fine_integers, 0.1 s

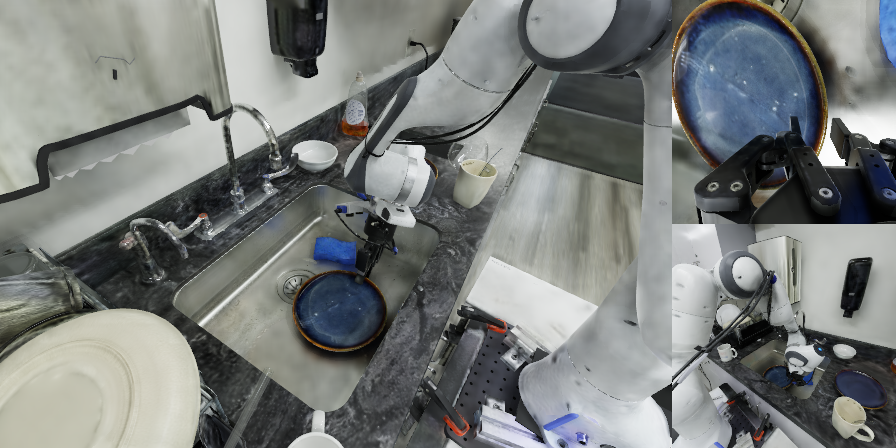R 451 -44 -105, -5 45 -89, 7 -89 -46, 34. Camera 206 450 533, 43 -63 -65, -80 -60 5
45054,-4397,-10544,-26653,-1079,393,3423

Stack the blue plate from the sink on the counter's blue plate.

45298,-4185,-12155,-26853,-1173,249,3431
